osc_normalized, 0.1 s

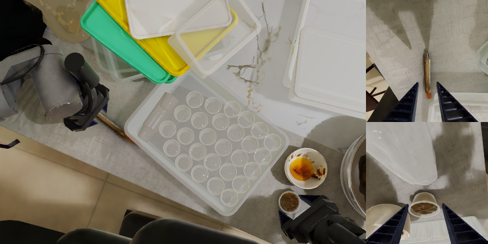R 196 -266 28, 19 24 -95, -78 63 0, 63. L 285 263 69, -1 -3 -100, 93 -36 0, 35. Camera 191 19 965, 15 4 -99, 26 -96 0

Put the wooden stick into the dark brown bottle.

[-0.001, -0.001, 0.030, 0.000, 0.000, 0.000, -0.21, -0.001, 0.001, -0.054, 0.001, -0.004, -0.001, 0.34]
